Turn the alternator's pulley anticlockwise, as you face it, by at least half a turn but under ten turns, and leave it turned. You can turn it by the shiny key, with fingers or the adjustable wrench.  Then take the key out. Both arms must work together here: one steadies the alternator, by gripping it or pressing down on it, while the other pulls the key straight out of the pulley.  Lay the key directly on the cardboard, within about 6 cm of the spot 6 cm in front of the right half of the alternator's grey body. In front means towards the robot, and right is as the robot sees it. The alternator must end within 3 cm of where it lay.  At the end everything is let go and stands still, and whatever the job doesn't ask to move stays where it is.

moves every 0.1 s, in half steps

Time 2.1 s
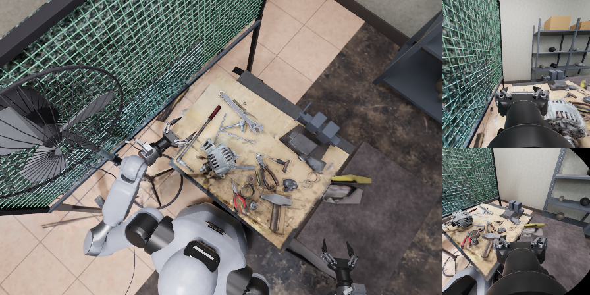C577 R612804232508557581599501489090e542775109 L464801351570525567569500428090e375814224

R500500500500500500460
R500498500500500500460
R500498500500500500460e501472494
R500498500500500500460e501472494
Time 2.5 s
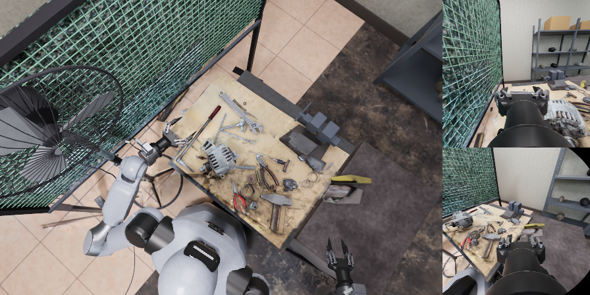C577 R611804232508557582599501489043e542773109 L464801351570525567569500428090e375814224

R500502497497500500460
R500500500500500500464
R500498503502500499480
R500500500500500500495
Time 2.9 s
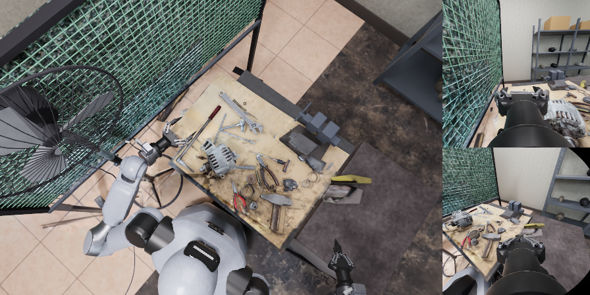C577 R612804232509557581599500489000e542772109 L464801351570525567569500428090e375814224

hold
hold
R499498506e506498501
R500496517500496497500e517496503
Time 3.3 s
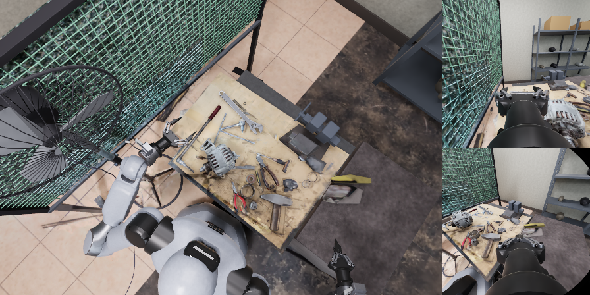C577 R612804232508557581599500490000e543771109 L464801351570525567569500428090e375814224

R497494534500492497500e535494507
R495494551499488496500e554490513
R491492566499484496500e567488518
R484490581501482494500e580484526
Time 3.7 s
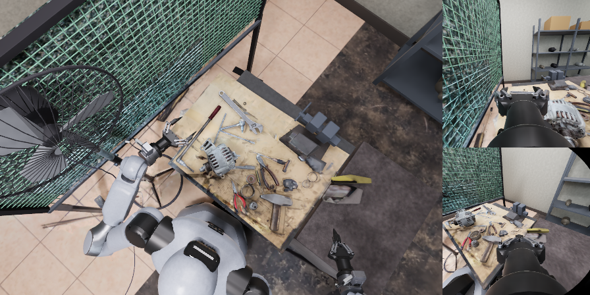C577 R610802244503557582600497499000e555769112 L464801351570525567569500428090e375814224

R478488592500480493500e590480536
R466488603499476491500e600476546
R455488612499474491500e607472559
R443490615499472491500e608466570
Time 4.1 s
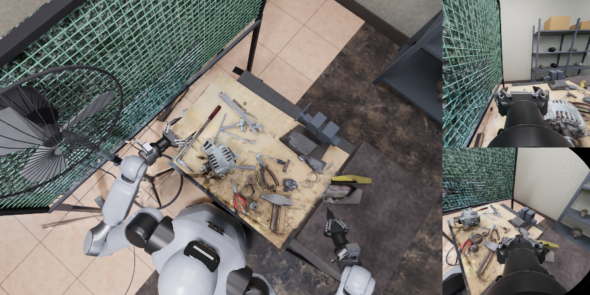C577 R602800266492558581598491516000e576764123 L464801351570525567569500428090e375814224

R431492619497470490500e608462585
R419496620497470490500e603460598
R405500618499468488500e597456610
R392504610498468487500e587452620
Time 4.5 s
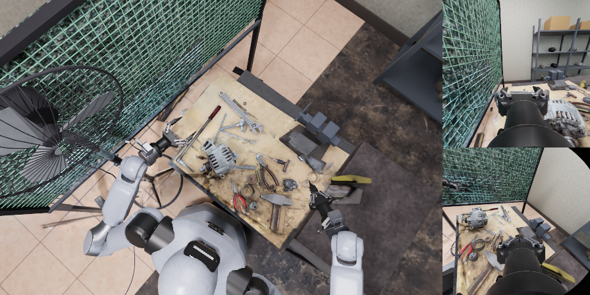C577 R584799291479560577591483538000e596755144 L464801351570525567569500428090e375814224

R382510603496468488500e576452633
R370512594496468488500e563450642
R368518583495468486500e548446645
R361524571495468486500e534448649
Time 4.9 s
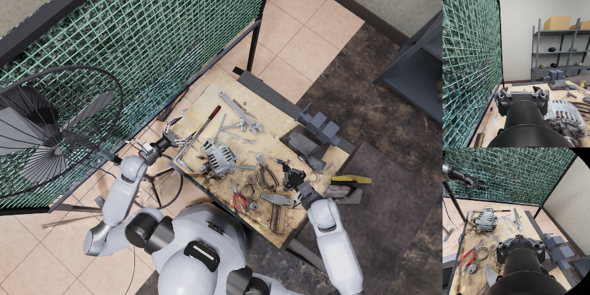C577 R557802310468565569578476558000e608745173 L464801351570525567569500428090e375814224

R362528558495470486500e518450648
R361532544495472486500e503452644
R366534533498472487500e491456637
R372536521498474487500e479460628
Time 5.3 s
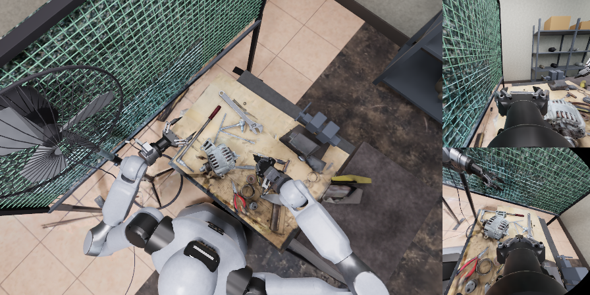C577 R532807318462569561563471572000e610736199 L464801351570525567569500428090e375814224

R382538511496476488500e471464620
R392538504496478488500e465470609
R406536499497482490500e462474597
R419534494497484490500e461478583
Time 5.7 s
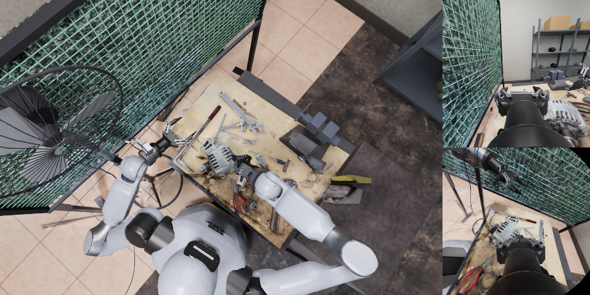C577 R506815319458574553547468582000e602729224 L464801351570525567569500428090e375814224

R433530492499486491500e463482569
R448524493500488493500e469486552
R464518494501492494500e477490536
R482510498499496496500e485494521
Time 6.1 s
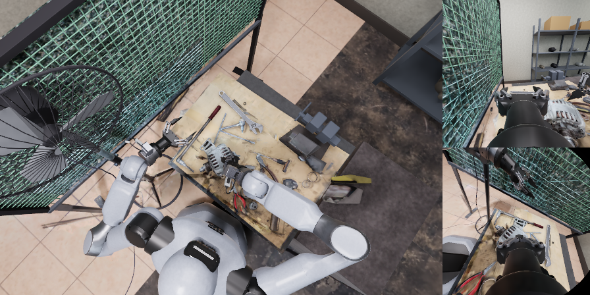C577 R496820318458576549540467586000e596727234 L464801351570525567569500428090e375814224

R494504499e494498509
hold
hold
hold
hold
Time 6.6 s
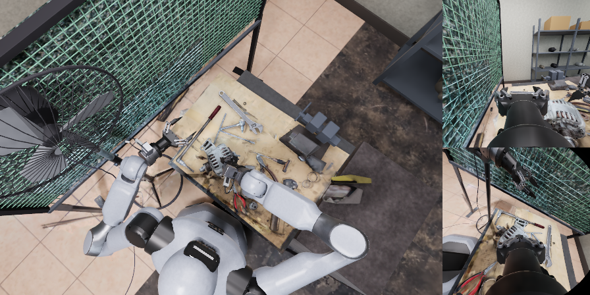C577 R496820317458577549539467586000e596726235 L464801351570525567569500428090e375813222

L492516476510504507460
L485532452521508515460
L486536456514504512461
L486536456514504512480e494452433
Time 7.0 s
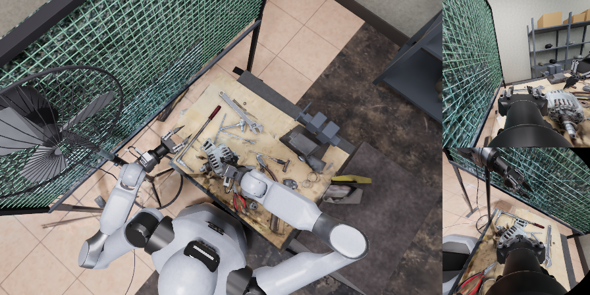C577 R496820318458577549539467586000e596726235 L462806345570523568567513427048e374808213

L487536445522508516491e498444425
L489538454514506512500
L490536455513506511500
L487540448521508515500
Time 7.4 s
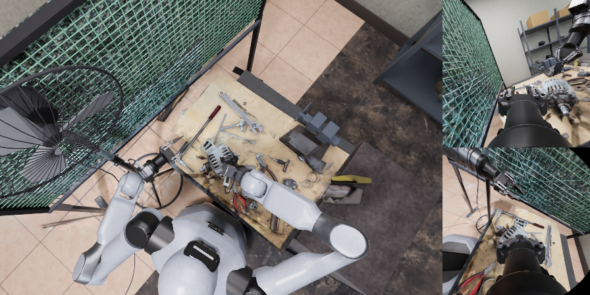C577 R496820318458577549539467586000e596726235 L460812334572520567559533427040e374798199

L487538458514504512500
L490540458514504512500e495450466
L492540449521508515500e493442466
L492544454511506512500
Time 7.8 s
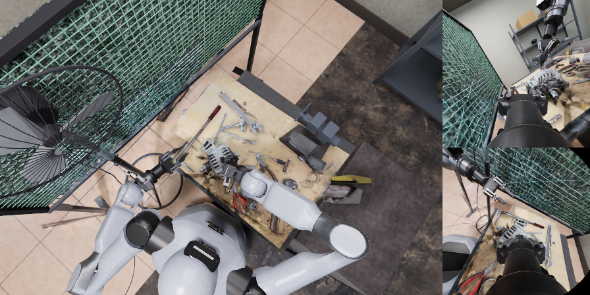C577 R496820318458577549539467586000e596726235 L458819325573518566552549430040e375788190

L492542459513504511500
L495544449521506515500e502462476
L495538459515504511500e484458492
L503542456514506512500
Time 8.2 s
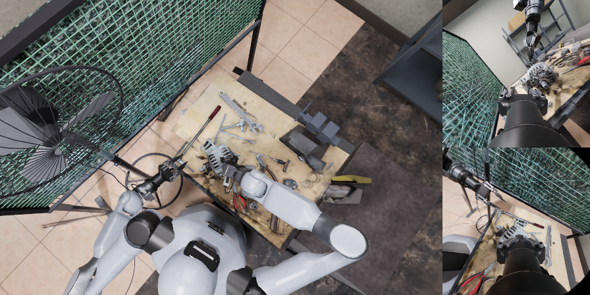C577 R496820318458577549539467586000e596726235 L457826316574516566544563436040e376782186

L508548450521508515500
L502540462514504509500e498484494
L509536469514504509500e486486505
L521542460515508514500
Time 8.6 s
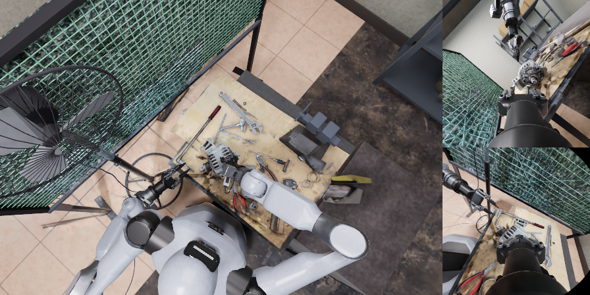C577 R496820318458577549539467586000e596726235 L459833309575514564535574443040e377781184

L518540467513504511500
L508520484508502504500e484494512
L511514492507502503500e464490529
L521522485507506507500
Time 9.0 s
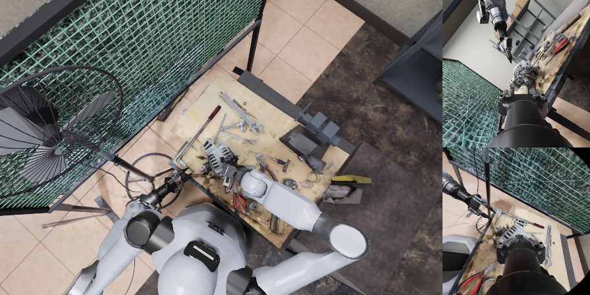C577 R496820318458577549539467586000e596726235 L462838305576513563529580448040e377782185

L521520488507504507500
L514514495506502505500e472496526
L510510497505500504500e457488539
L513514488502504503500
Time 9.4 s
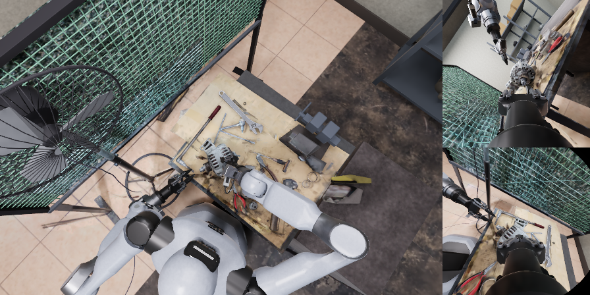C577 R496820318458577549539467586000e596726235 L465841303577513562525584452040e373782189

L512514489504502502500
L511512495505502504500e472496530
L509510496e465492537
L509506491
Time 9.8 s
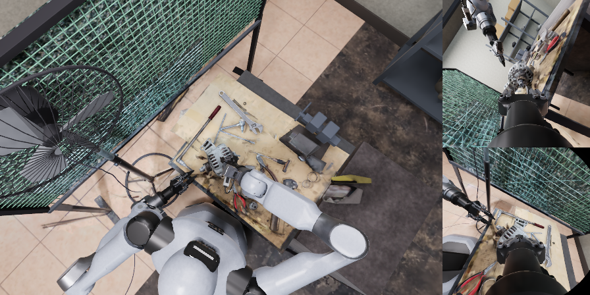C577 R496820318458577549539467586000e596726235 L467843302577512562523586454040e369782194

L502504496
hold
hold
R498508497 L505506504503500500492
R497516492 L512510506503500500492
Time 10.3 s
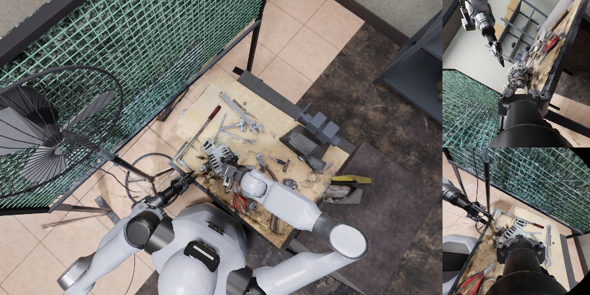C577 R496821318459577549539466586000e595726235 L468844302578512562522586455035e369782194

R496524491e487480509 L515508511502500499494
R495526489e482474513 L515506511e490518524
R501524492 L515504511500502497500e489516525
R500522493 L516504508
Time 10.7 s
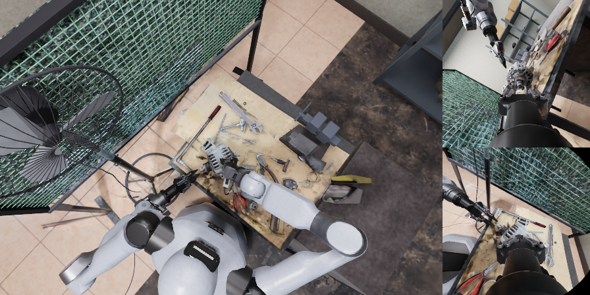C577 R496825317459577549539466586000e593724237 L471845304578511561523586455032e368786198

R496518495 L510502507
R496516495e485482511 L509502506
R499514496e484478509 L506502505
R504512499 L506502505
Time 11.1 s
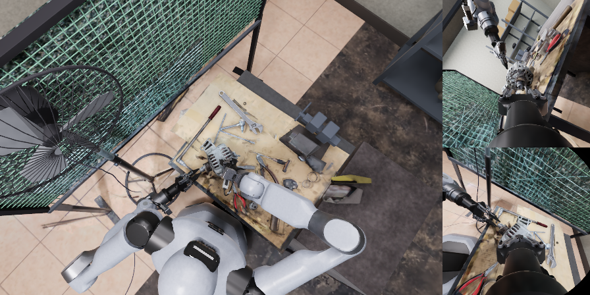C577 R495827316458577549539467586000e592722238 L473845306578511561523586455032e368788199

R502512499 L505502504
R500512500 L505502504
R499514498 L505502504
R499510498e492492506 L504500502500500500468
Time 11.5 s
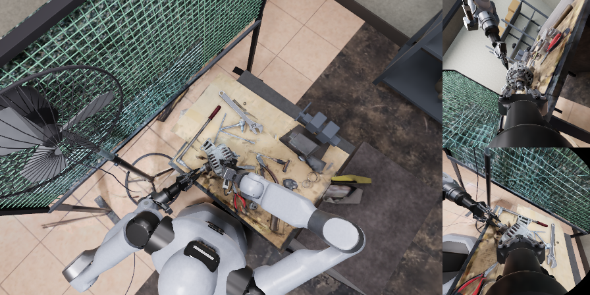C577 R495828317458576549539466586000e591723239 L474845306578511561523586455032e369789199

R500508497e492490503 L501500502500500500468
R504508495 L500500500500500500480
R504508495 L500500500500500500484
R504508495 L500500500500500500484
R504508495 L500500500500500500484
R504508495
R504508495
R504508495
R502508496
R502506496
R502506496
R502508496
R502508496
R502506496 L500500500489498491490
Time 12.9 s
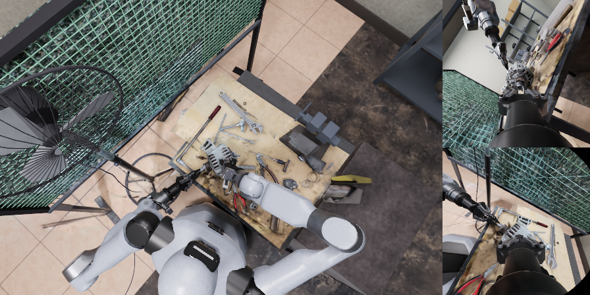C577 R495828317458576549539466586000e590721240 L474845306578511561525585454017e368789199

R502506496 L500500500478498484490
R502506496 L500500500467496475490
R502506496 L500500500459494468490
R502506496 L500500500455494466490
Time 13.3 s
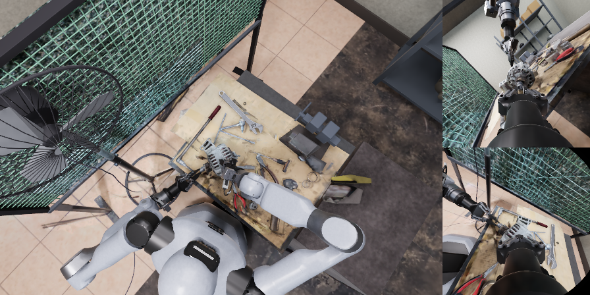C577 R495828317458576549539466586000e590721240 L474845306578511561539568438017e367788201

R502506496 L500500500455496466490e471486538
R503506498 L500500500458496466490e471486541
R503506498 L500500500457494467490
R502506496 L500500500455494466490
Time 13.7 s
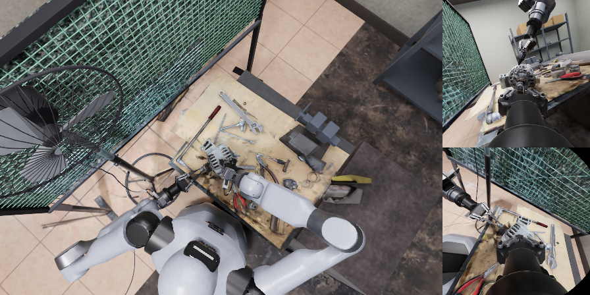C577 R495828317458576549539466586000e590721240 L474845306579511561555531423018e361785209

R502506496 L500500500455494466490
R502506496 L500500500455494466490
R502506496 L500500500455494466490
R502506496 L500500500458494466490e495498511
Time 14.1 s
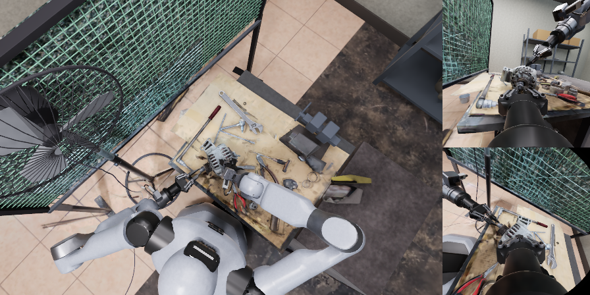C577 R495828317458576549539466586000e590721240 L474845306579511561561482423018e357783216

R502506496 L500500500458494466490e500502500
R502506496 L500500500455494466490
R502506496 L500500500455494466490
R502506496 L500500500455494466490e500500503
